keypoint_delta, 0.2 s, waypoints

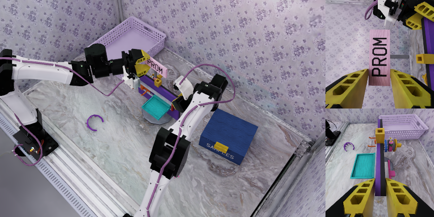R 53 881 642, -58 62 52, 67 1 74, 18. L -61 750 721, 97 5 26, -3 100 -7, 42. Camera 1057, 0 82 57, 100 1 0

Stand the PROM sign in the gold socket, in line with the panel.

R500500499503500505497500499 L507524500499489513497501507
